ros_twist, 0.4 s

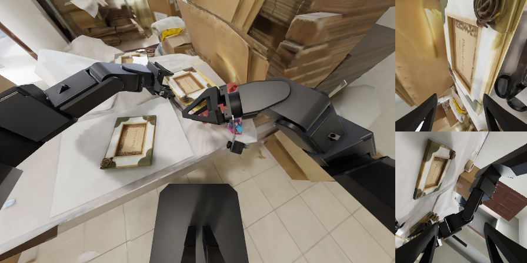R 388 34 225, 0 94 -34, -50 29 82, 60. L 657 143 131, 64 -60 -48, -26 43 -87, 59. Base. Camera 217 24 438, 50 -1 -86, 0 -100 2

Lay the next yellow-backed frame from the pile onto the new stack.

right_twist: {linear: {x: 0.000, y: 0.000, z: 0.000}, angular: {x: 0.00, y: 0.00, z: 0.00}}
right_gripper: {position: 0.060}
left_twist: {linear: {x: -0.018, y: 0.032, z: -0.083}, angular: {x: -0.42, y: -0.29, z: -0.01}}
left_gripper: {position: 0.060}
cmd_vel: {linear: {x: 0.000, y: 0.000}, angular: {z: 0.000}}
